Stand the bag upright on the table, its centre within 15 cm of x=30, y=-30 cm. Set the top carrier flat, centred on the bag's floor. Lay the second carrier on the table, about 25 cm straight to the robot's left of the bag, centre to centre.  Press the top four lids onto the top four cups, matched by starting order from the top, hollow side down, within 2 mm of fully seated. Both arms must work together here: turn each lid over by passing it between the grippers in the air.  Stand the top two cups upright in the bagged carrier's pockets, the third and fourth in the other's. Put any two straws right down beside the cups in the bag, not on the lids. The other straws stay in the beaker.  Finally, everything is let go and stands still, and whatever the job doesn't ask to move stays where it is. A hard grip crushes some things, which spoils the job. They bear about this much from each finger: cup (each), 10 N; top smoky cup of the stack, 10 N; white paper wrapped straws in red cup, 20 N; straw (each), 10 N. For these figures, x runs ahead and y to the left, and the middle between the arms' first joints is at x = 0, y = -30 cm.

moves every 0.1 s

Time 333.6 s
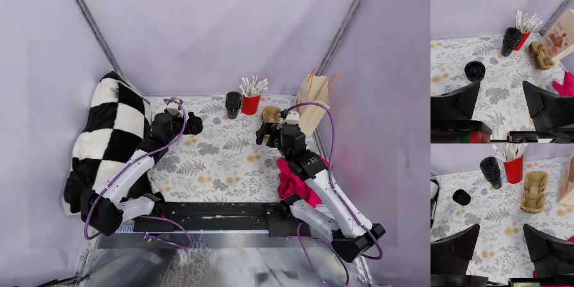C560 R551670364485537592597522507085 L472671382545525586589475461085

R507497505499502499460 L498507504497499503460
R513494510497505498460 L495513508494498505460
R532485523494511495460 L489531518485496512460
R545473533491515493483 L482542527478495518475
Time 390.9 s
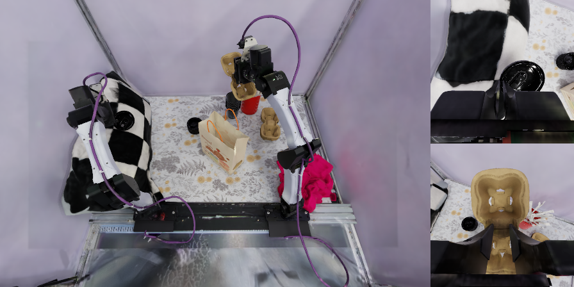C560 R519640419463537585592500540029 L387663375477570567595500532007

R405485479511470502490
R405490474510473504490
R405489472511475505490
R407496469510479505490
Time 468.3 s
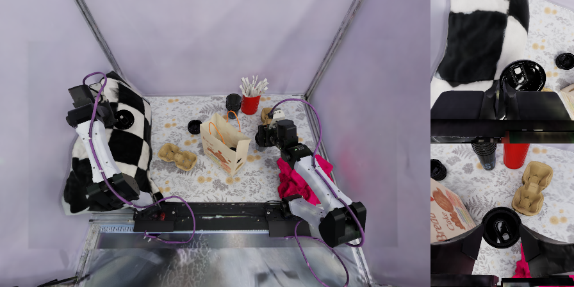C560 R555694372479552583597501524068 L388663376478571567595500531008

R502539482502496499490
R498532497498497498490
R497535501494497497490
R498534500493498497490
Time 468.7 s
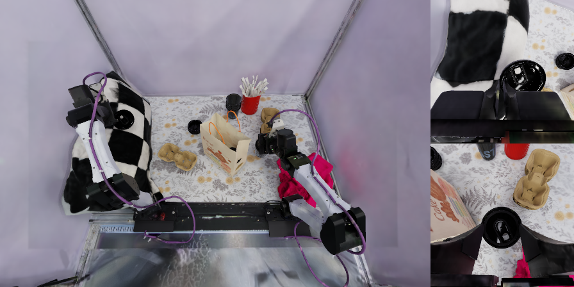C560 R556702370478554582597500526068 L388663376478571567595500531008

R498529499494498498490
R498522498496498498490
R498515498498498499490
R498512498
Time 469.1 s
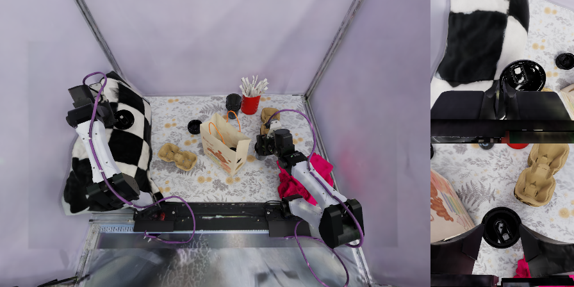C560 R556707370479558579597500526068 L388663376478571567595500531008

R498512497
R498510497
R498510497
R499510497
R499510497
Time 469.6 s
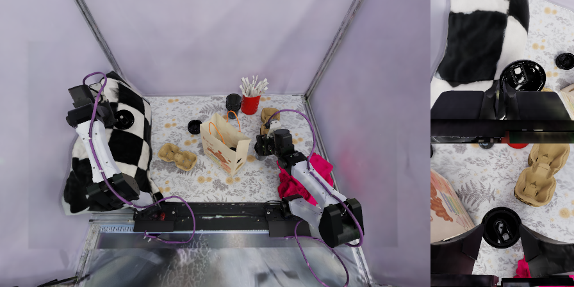C560 R556707370479558579597500526068 L388663376478571567595500531008

R499510497
R499507498
R499503499
hold
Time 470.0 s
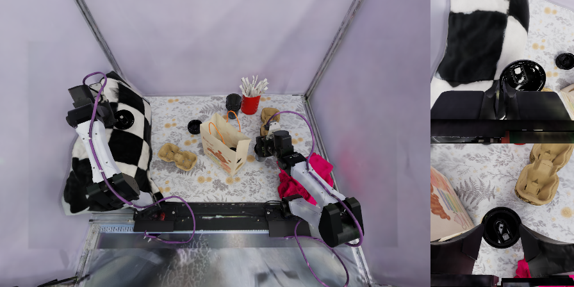C560 R556709370479558578596500527068 L388663376478571567595500531008

hold
hold
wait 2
R500500500500500500518
R500500499500500500518
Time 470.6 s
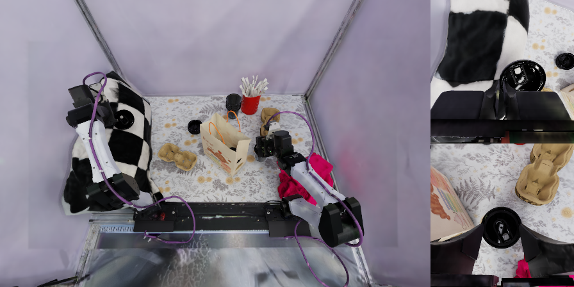C560 R556710370478559578596500527075 L388663376478571567595500531008

R500500499500500500517
hold
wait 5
R500497500
R500495500501500501500
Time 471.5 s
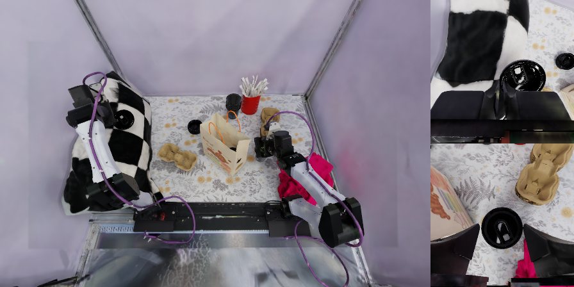C560 R556710369478558578596500527084 L388663376478571567595500531008

R500490500499500500500
R500485500497500499500
R500491499489500497500
R500495500483500495500
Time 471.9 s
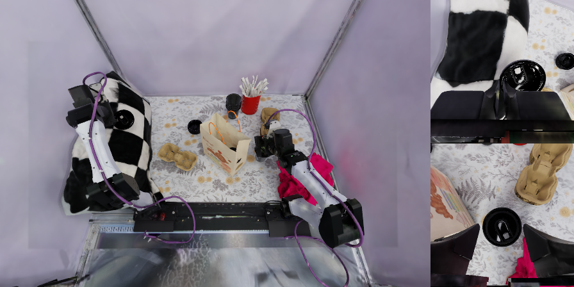C560 R556706370479560577596500527084 L388663376478571567595500531008

R500506499485500496500
R501516495488500496500
R502518491492500498500
R502512494495500499500
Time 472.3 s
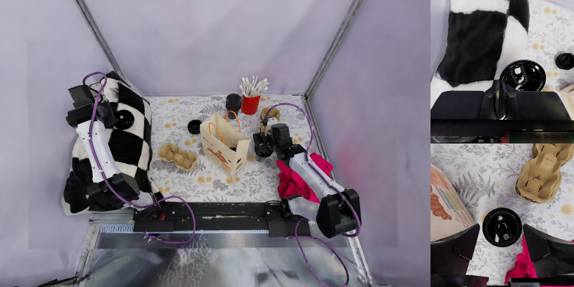C560 R556709370480568571596500527084 L388663376478571567595500531008

R502510495496500499500
R501507497497500499500
R500506497497500499500
R501506497497500499500
R501506497497500499500
R501506497497500499500
R501506497497500499500
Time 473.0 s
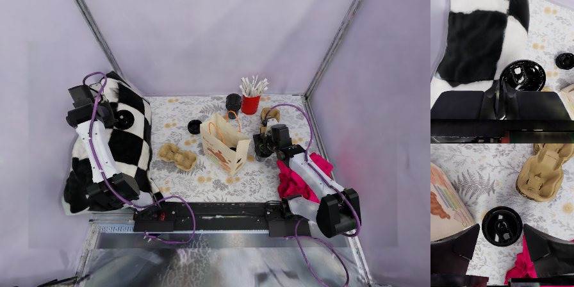C560 R556710370481569570596500527084 L388663376478571567595500531007

R501505497
R501504498
R500502498
hold
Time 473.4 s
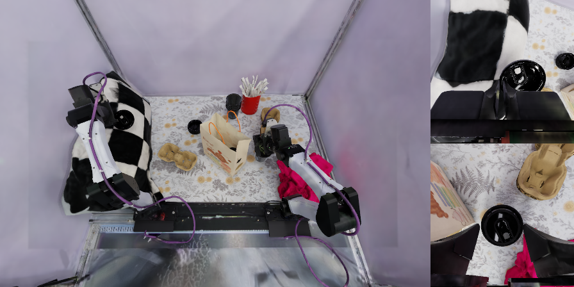C560 R556711369481570569596500527084 L388663376478571567595500531007

hold
hold
hold
hold
R500499501500500500460
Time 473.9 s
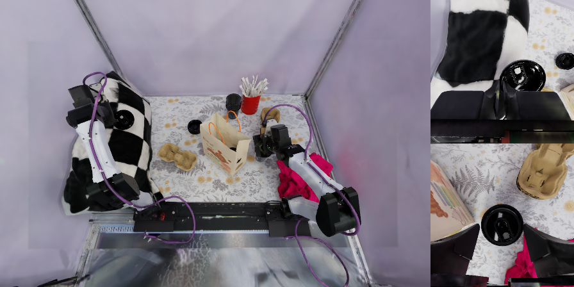C560 R556711369481571568596500527079 L388663376478571567595500531007

R500499501500500500460
R500499501501500500460
R500498501501500500460
R500499501501500500460
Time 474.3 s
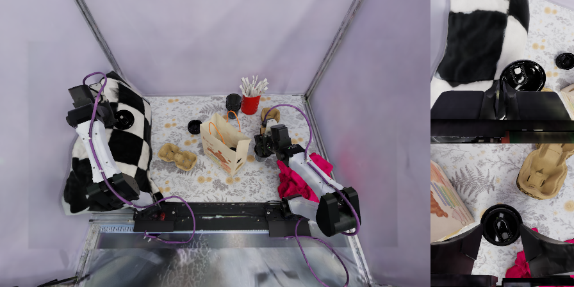C560 R556711369481571568596500527070 L388663376478571567595500531007

R500499501501500500460
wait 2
R500498501
R500498501
R500486501505500502490
R500475501509500503490
R501449499507501502490
R502429497504502501490
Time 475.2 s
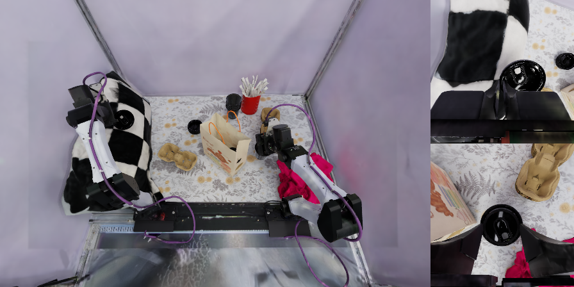C560 R556704369480567572596500527070 L388663376478571567595500531007

R501410495498503499490
R502401492494504498490
R503409482491504497490
R504420473489504497490
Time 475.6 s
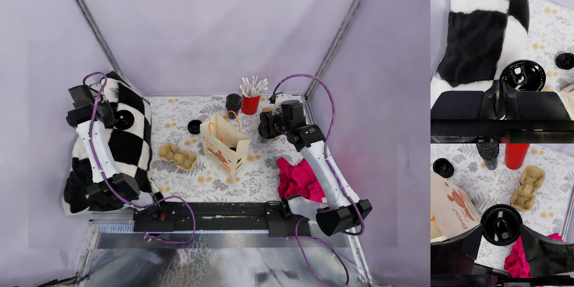C560 R554669371480562576596499526070 L388663376478571567595500531007

R506427464494502498490
R507426459501500500490
R501426453509495502490
R495426449514490504490
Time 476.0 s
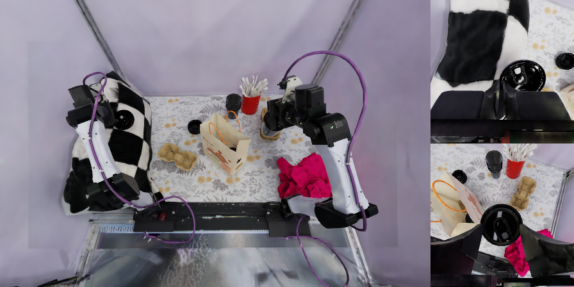C560 R554642362476556579596499530070 L388663376478571567595500531007

R470448446510478504490
R450467444505468504490
R436497454496465499490
R433518467490467494490
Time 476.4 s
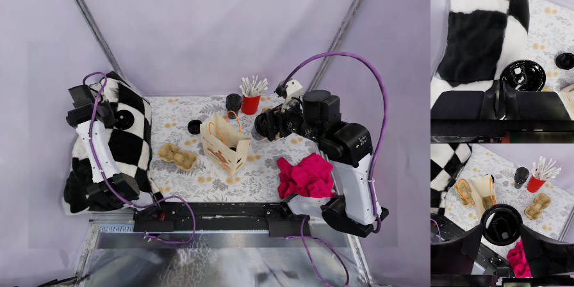C560 R539631346450549572582499557070 L388663376478571567595500531007

R448523483489477492490
R461522493490485492490
R481510497495493496490
R493499496499497500490
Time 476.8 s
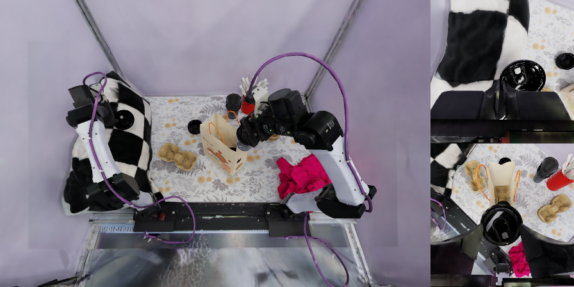C560 R526640345446562557572499570070 L388663376478571567595500531007

R501490493502498503490
R502490494502499503490
R502490494502499502490
R501491495
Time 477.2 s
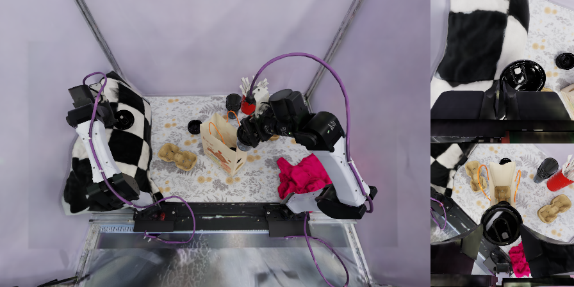C560 R526639344445561557571499570070 L388663376478571567595500531007

R501492495
R501495497
R501499499
hold
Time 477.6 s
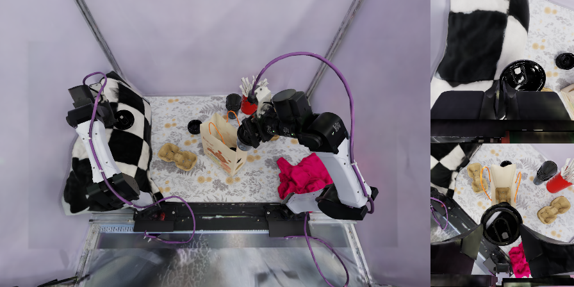C560 R526638343444560557571499571070 L388663376478571567595500531007

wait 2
R495501505
R490501510
R477501523500500501490
R465503536501500501490
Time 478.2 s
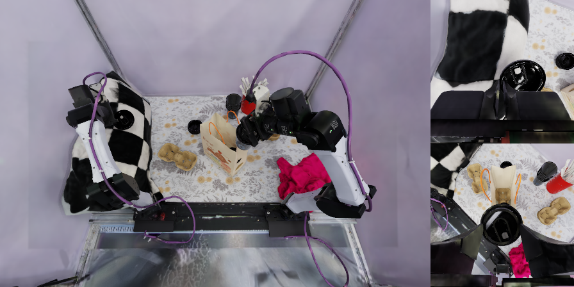C560 R524638346444560557571499571070 L388663376478571567595500531007

R455504546501500502490
R450502552503500503490
R451501550503500504490
R455499547504500504490
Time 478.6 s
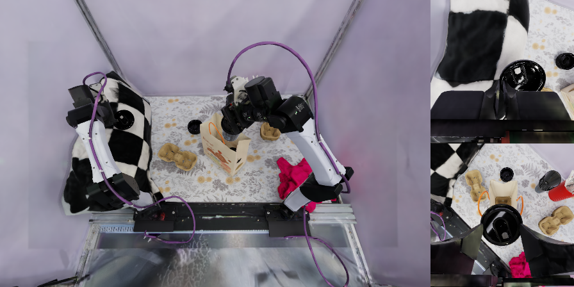C560 R511642359445562556571500571070 L388663376478571567595500531007

R466510536501500501490
R475521527498500498490
R483532519495500495490
R487537515494500494490
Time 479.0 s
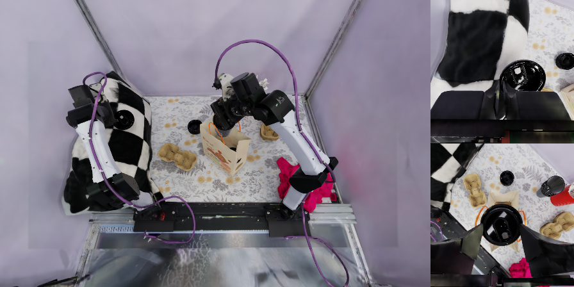C560 R504647366446565554571500571070 L388663376478571567595500531007

R488543514494500494490
R489549514495500494490
R489549515497500497490
R489546515
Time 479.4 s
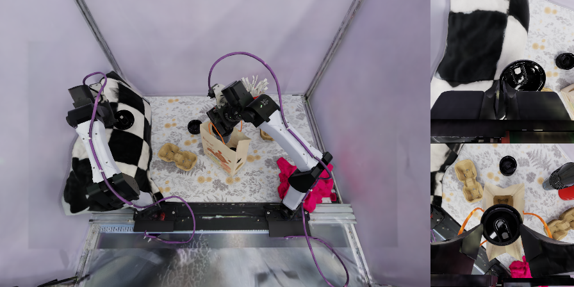C560 R503663368452574548571500571070 L388663376478571567595500531007

R490538515502500502490
R490528515505500505490
R489522516507500506490
R489523517506500506490
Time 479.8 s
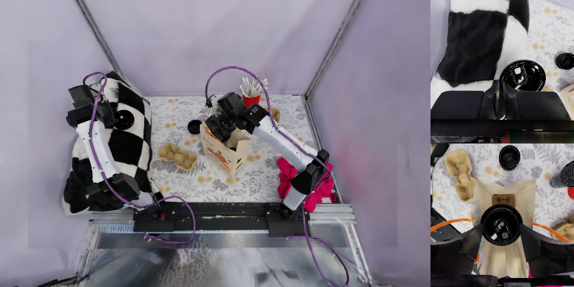C560 R501676370453575547570500571070 L388663376478571567595500531007

R490522517506500505490
R491521517505500505490
R493521516505500504490
R494521516504500504490
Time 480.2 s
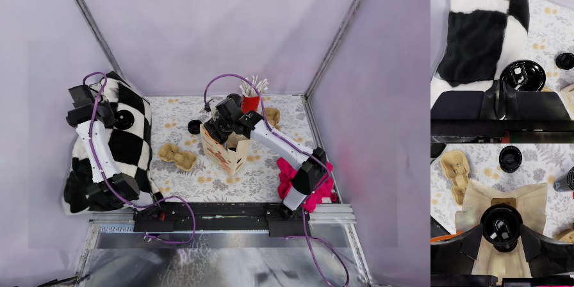C560 R498684372452573548570500571070 L388663376478571567595500531007

R495522516503500503490
R495524515503501503490
R495527514502501502490
R495532513
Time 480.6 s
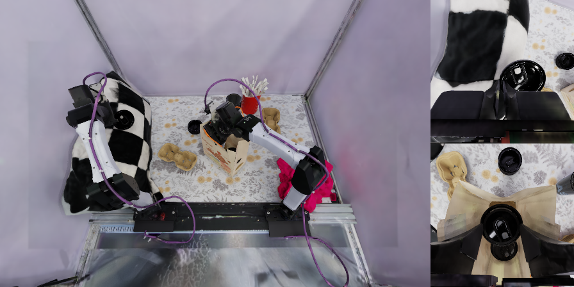C560 R497689374450571549570499571070 L388663376478571567595500531007

R496534512
R496536511
R498537510
R499536509
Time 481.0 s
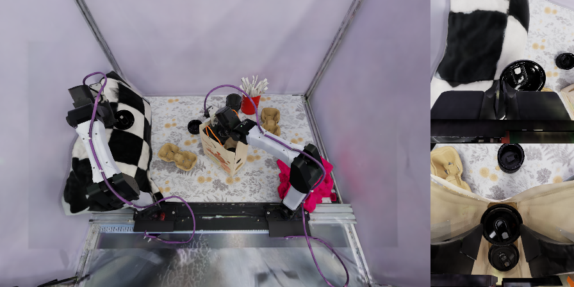C560 R496698376450571549570499572070 L388663376478571567595500531007

R499533508
R500531507
R501527506
R502525506
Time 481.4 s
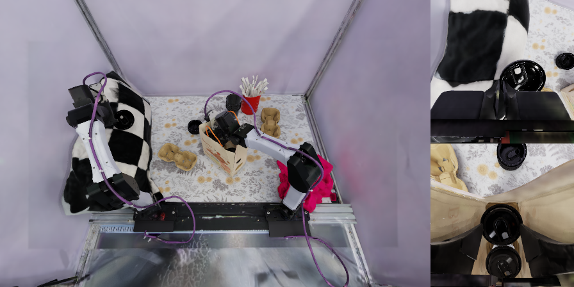C560 R496704376450571550570499572070 L388663376478571567595500531007

R502521505500501501490
R502519505
R502516504
R502515504
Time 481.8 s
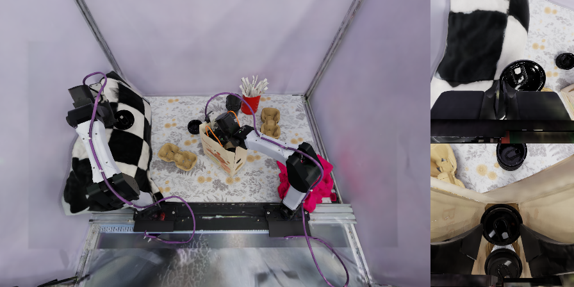C560 R496706376449570550570499571070 L388663376478571567595500531007

R503514503
R503514503
R503514503
R503515503
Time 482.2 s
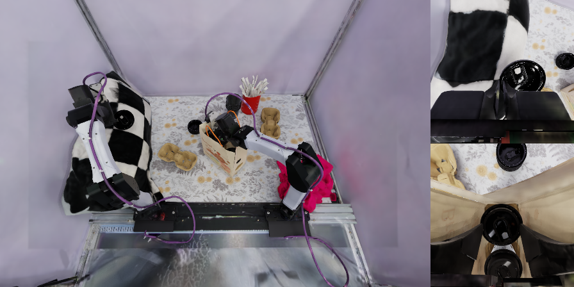C560 R496707377449570551570500571070 L388663376478571567595500531007

R503513502
R502509501
R501503500
hold
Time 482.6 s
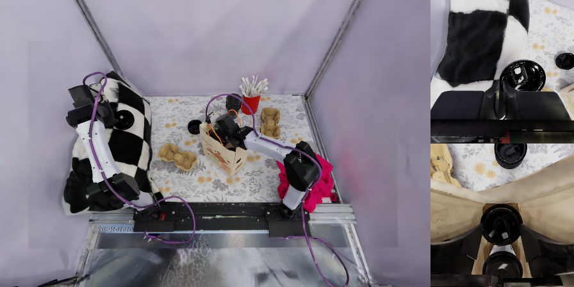C560 R496709377449570550570500571070 L388663376478571567595500531007

R501502499
R501502499
R501501499
R501501499
R501501499
R501502499
R501501499
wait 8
R501501499500500500514
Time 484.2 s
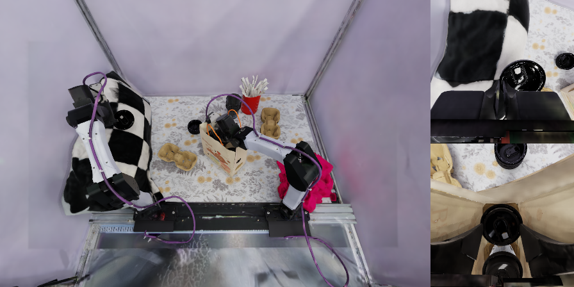C560 R496709377449570550570500571070 L388663376478571567595500531007

R501501499500499500511
R501501499500500500510
hold
hold
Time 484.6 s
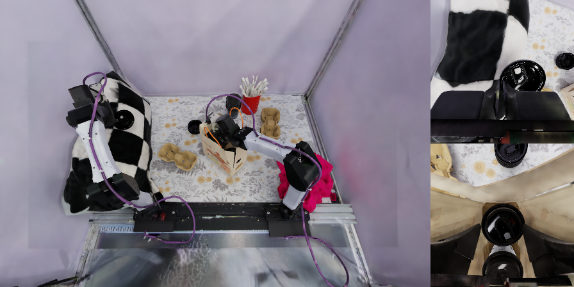C560 R496710377450571550570500571080 L388663376478571567595500531007

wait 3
R501495499
R503492497
R506485494
R509478491
R511472488
R510466487501499501500
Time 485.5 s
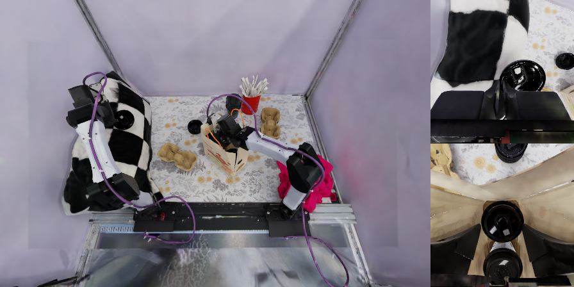C560 R499708374451572548570500571080 L388663376478571567595500531007

R508463487502498502500
R507462487502498502500
R504456489503498502460
R501448491504498502460
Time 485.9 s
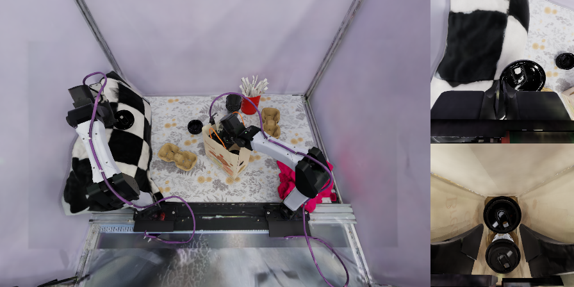C560 R502703370452574547570501571055 L388663376478571567595500531007

R498439494504499503460
R498434495504499503466
R499427492504499503470
R501423488503499502484
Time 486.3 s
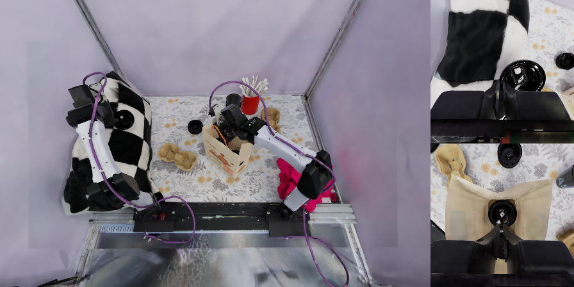C560 R502687371450572548570500571005 L388663376478571567595500531007

R504419485504499503500 L507498504503502499493
R507420483504499504500 L514496508505503498493
R512426481505500505500 L534491517512507495493
R515429480506500506500 L551483526519511492493
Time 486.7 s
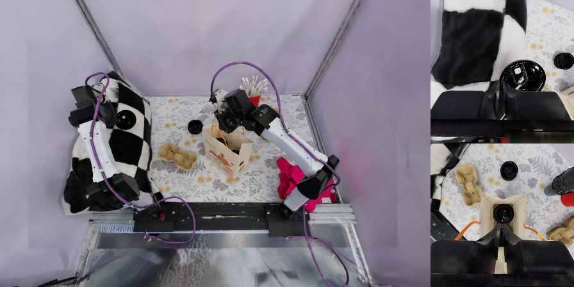C560 R502664368446567552569500572005 L391664377481570569596497529007

R515428480507500507500 L568474533525515489493
R515424480509500509500 L573466537529516486493
R511426484512500512500 L574464540529516483493
R507436488513500513500 L574465541528517480493
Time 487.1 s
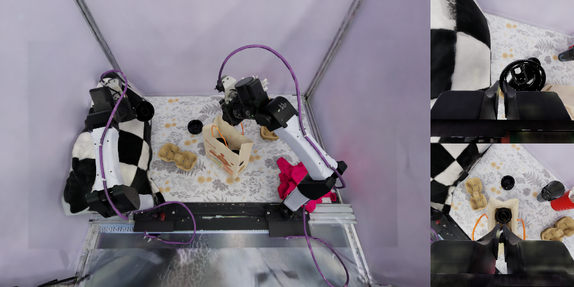C560 R505645365441558557569500572005 L412660386501555583597481511007

R502446492513500514500 L575465541526517478493
R498445496515500515500 L576464539525518477493
R495439500517500518500 L578461537524519476493
R493433502519501521500 L578461536523519475493
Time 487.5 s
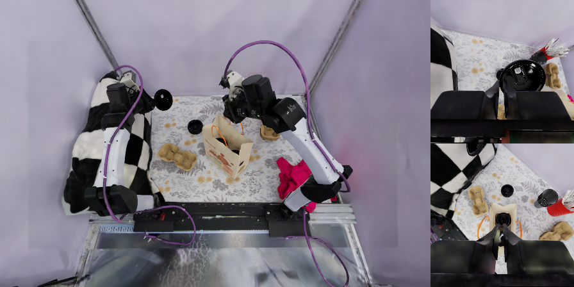C560 R505638365437549561569499572005 L434654396525536590592461490007

R499436525514505529500 L578464536520520473493
R505443546507510535500 L579467535517520471493
R511454570498511542540 L579466532513520467493
R513464583492510546540 L580464529511520465493
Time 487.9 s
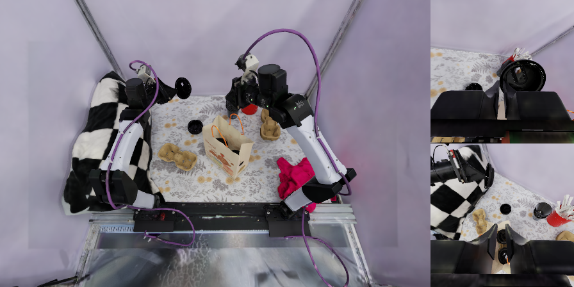C560 R510627379436529571576517562029 L457649407548516586575441470007

R506470584489503549540 L579463525507521461493
R502475581488497550540 L579461522504521458493
R502473571487492551538 L574457518499521456493
R504468562487489551523 L569451515497521455493
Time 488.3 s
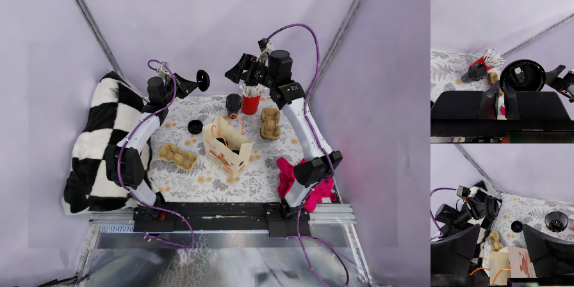C560 R516630408433514573564559548083 L480650417564500576543417464007

R505466550486486550500 L561447509494521455493
R506463542485485548500 L555449506491521455493
R499460525489485540500 L546455502488520460493
R493457511494487532500 L540461499487519464493
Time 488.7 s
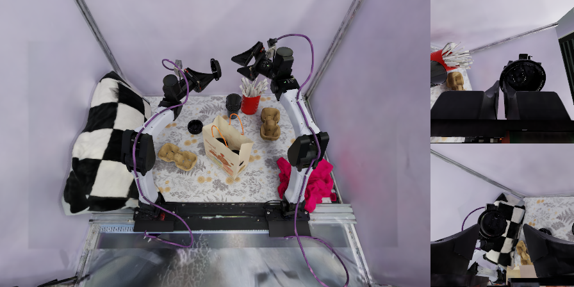C560 R520632427426500568531589533084 L496644423573483567502403474007

R484459494500490521500 L528465496491515472493
R480461487505493513500 L519468494494512479493
R481466485508495508500 L511472492499508486493
R482471487508497505500 L506474492502505491493
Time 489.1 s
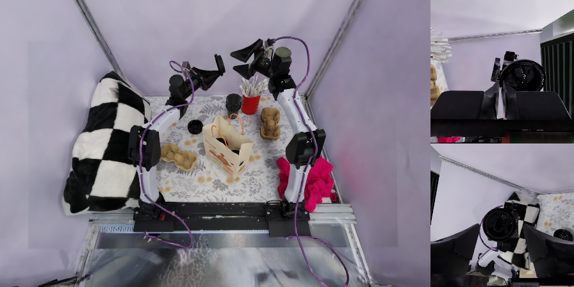C560 R516629426423493564517594530084 L501641423575477562482403485007

R488475490508498504500 L505478493504503494493
R494477493507499503500 L505481493504503496493
R497478494507500503500 L505483494505502497493
R497480494507500502500 L505484494505502498493
